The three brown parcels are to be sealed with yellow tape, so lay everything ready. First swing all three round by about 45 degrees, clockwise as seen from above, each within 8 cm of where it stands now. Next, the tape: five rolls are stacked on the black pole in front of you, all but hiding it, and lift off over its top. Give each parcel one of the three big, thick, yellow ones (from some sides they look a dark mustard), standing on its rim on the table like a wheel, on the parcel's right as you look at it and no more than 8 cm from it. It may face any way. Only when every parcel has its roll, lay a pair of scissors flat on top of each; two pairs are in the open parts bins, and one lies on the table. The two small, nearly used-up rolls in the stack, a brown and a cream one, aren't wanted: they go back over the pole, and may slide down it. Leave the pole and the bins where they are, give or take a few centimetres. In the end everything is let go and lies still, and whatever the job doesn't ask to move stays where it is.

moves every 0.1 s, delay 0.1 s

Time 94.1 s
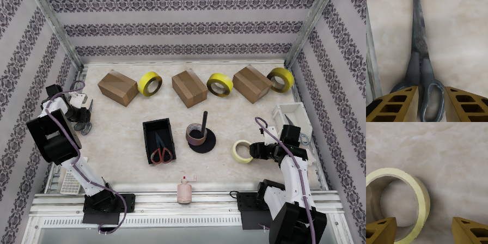C559 R576720354479584550597514518049 L383725396505593538599499490023

L491489512504500500500
L494488511504500500500
L497488511504501500500
L499487511504501500500
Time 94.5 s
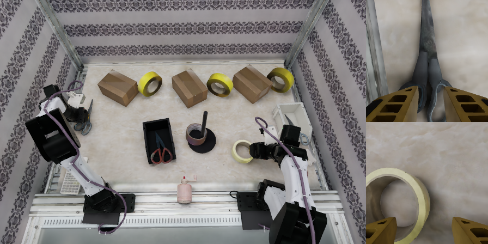C559 R576720354479584550597514518049 L380725396505593537600499491023

L499487511505501500500
L499487511505501500500
L499487512505501500500
L499488511504501500500
L500491508503501500500
L502496503
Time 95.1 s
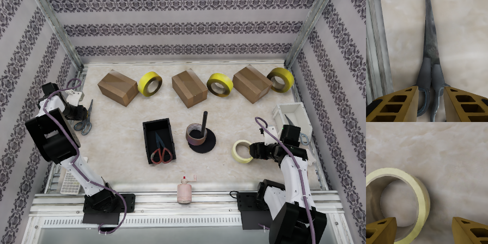C559 R576720354479584550597514518049 L379723398504591540600500490023

L503500500
L502501500
hold
hold
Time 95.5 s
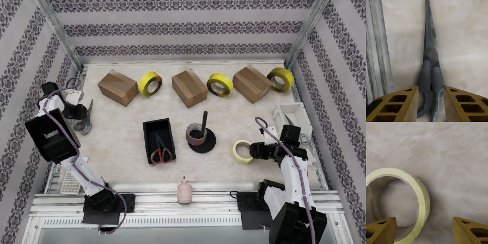C559 R576720354479584550597514518049 L379722399505591541600499490023

L501500500500500500530
L501500500500500500530
L501500500500500500515
hold
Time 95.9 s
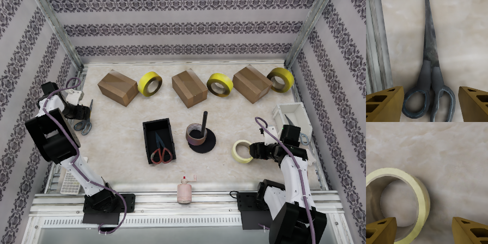C559 R576720354479584550597514518049 L380722399505591541600499490052

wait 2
L500512500500501500500
L500522501
L500523501500502500500
L501528502
L500526504
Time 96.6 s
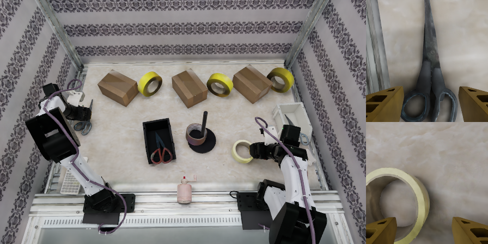C559 R576720354479584550598514517049 L380726399505591540599499489052

L500521505
L500520505
L501518505
L502518505
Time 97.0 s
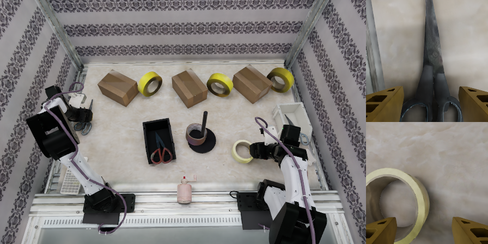C559 R576720354479584550598513517049 L379730400505591540599499489052

L503516503
L504515503
L504516503
L503517504
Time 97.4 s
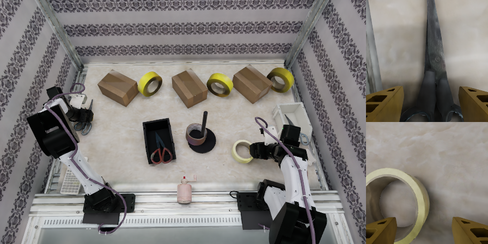C559 R576720354479584550598513517049 L379733401505591541599499489052

L504518503
L503515502
L503511501
L503509501
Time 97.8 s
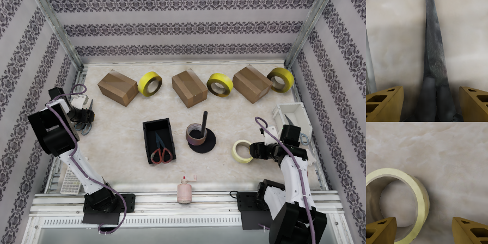C559 R576720354479584550598513517049 L379735402505591541599499488052

L503509500
L503509500
L503509499
L503509499
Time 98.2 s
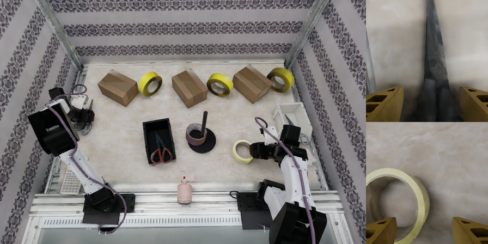C559 R576720354479584550598513517049 L379735402505591541599500488052

L502506499
L502505498
L502505497
L502506496
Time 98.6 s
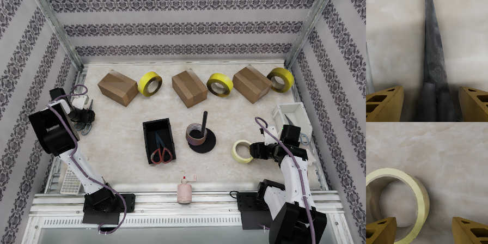C559 R576720354479584550598513517049 L379736403505590543599500488052

L502505496
L502505496498500500460
L502505496498501500460
L501506495497500500468
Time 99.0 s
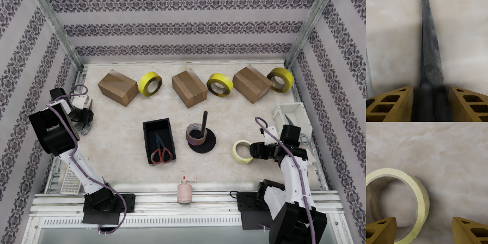C559 R576720354479584550598513517049 L379736404505590543599500488033

L500506494497500500472
L500505494497500500472
L500505495497500500472
L500505495
L500505495
L500505494
L500505494497500500490
L500505495497500500490
L500505495497500500490
L500497495
L500489494
L500477495497500500490
L500464495
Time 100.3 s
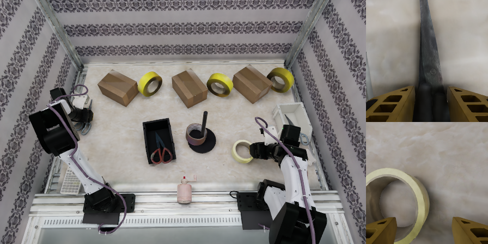C559 R576720354479584550598513517049 L380736404506590543599500488030

L499450496
L497437500
L495440503503500503490
L494449505505500504490
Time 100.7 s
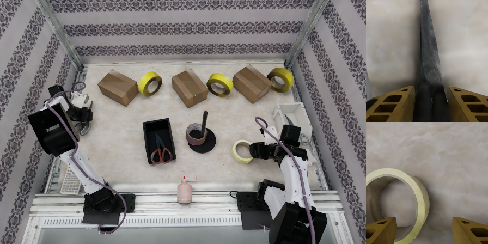C559 R576720354479584550598513517049 L381731401509593537599495488030

L495461504505500504490
L495468503504500504490
L494468505505500504490
L493468506505500504490
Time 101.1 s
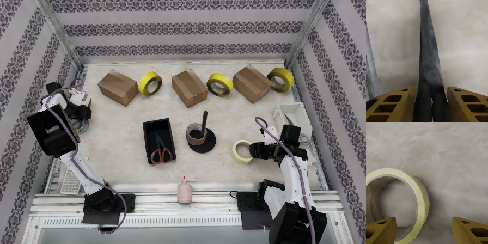C559 R576720354479584550598513517049 L381728401509593536599495488030

L493470507506500504490
L494477506505500504490
L496489502502500502490
L498500499
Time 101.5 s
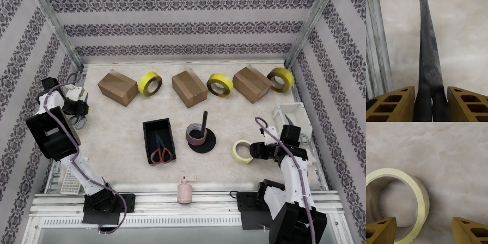C559 R576720354479584550598513517049 L380719403506591541599499488030

L499504499
L499505499
L499504500
L499504501
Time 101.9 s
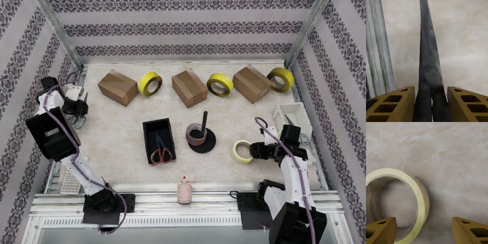C559 R576720354479584550598513517049 L380719402506591541599499488030

L500504501
L500504501
L500504501
L500504500
L499504500
L500504500
L500504501
L500502501
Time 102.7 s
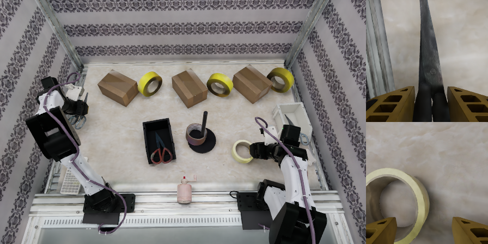C559 R576720354479584550598513517049 L380720402506591540599499488030

hold
hold
hold
R500500500500500500481 L505488506500495501490
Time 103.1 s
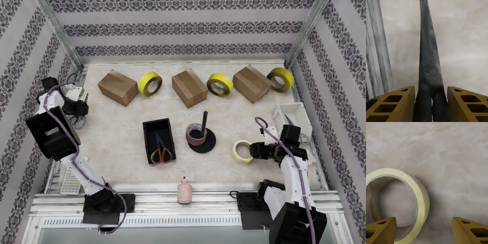C559 R576720354479584550598513517049 L380720402506591540599499488030

R500500500500500500481 L510478511499491501490
R497504504500500500490 L515467514498486500490
R495509508 L521462514497482499490
R494512510 L520465509495481498490
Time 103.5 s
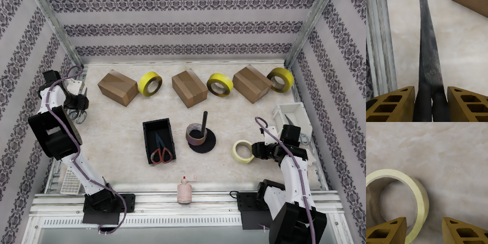C559 R576720355480584551598513517031 L382713408502591542600501493030

R493517508 L521469507494478498490
R495518507 L522473507493476498490
R497516506 L520482506492477498490
R498515505 L524492508493477498490
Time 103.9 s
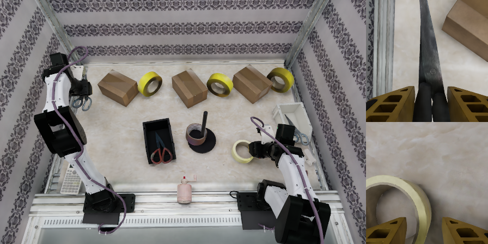C559 R574724357479584550597513518031 L389700415495591542600501509030

R499515503 L525498511494476499490
R498513502 L524501511495477500490
R498509502 L525503515497477500490
R498505501 L525505517499476501490
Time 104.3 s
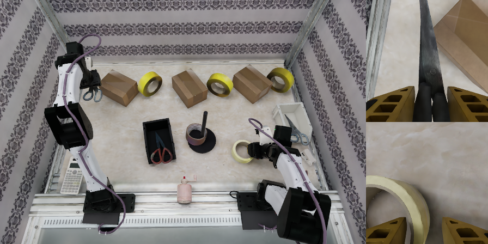C559 R574728358480584550598513517031 L399697422489592538597501525030

R498504500 L522506517500476501490
R498504498 L524510519501476502490
R498505498 L523512520502476502490
R498505498 L521512519503477503490
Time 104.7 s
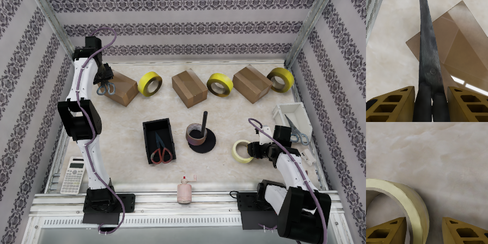C559 R574728359480584551598513517031 L409698431482591538591500542030

R498504498 L516518518503479503490
R499502498 L510520515502482503490
L504520513502484503490
L499514507501488503490
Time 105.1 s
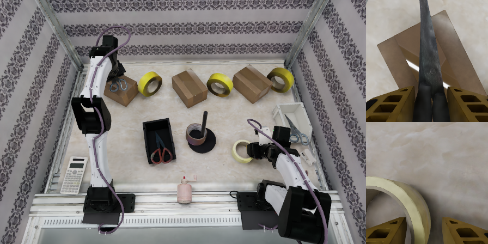C559 R574729358480584551598513517031 L417704439476589538584499554030

L496513503500491503490
L496511503501493503490
L496512504501495503490
L497513505501496502490
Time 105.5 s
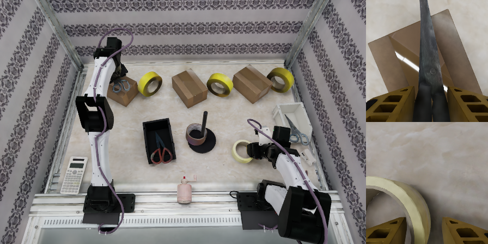C559 R574729358480584551598513517031 L417708440474589536580500559030

L497513504501496502490
L497515503500497502490
L497516501500497502490
L497520500499497503490
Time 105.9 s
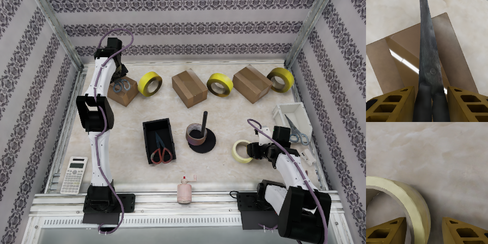C559 R574729358480584551598513517031 L417708442474589537580498560030

L497521499499497503490
L497515499499497502490
L497512499500497502490
L497509499500497502490
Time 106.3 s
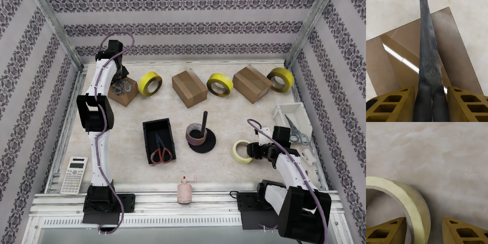C559 R574729358480584551598513517031 L417712442474589537580499560030

L497509499500497502490
L497507498500497502490
L497507498499497502490
L497505498499497502490
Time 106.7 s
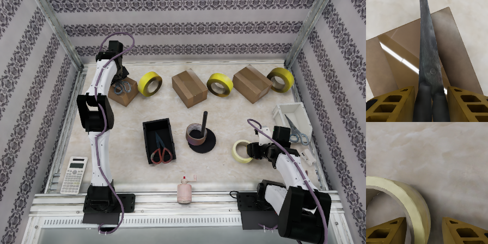C559 R574729358480584551598513517031 L417713442473589537580499560030

L498502499
L499502499
L501503499
L501503499
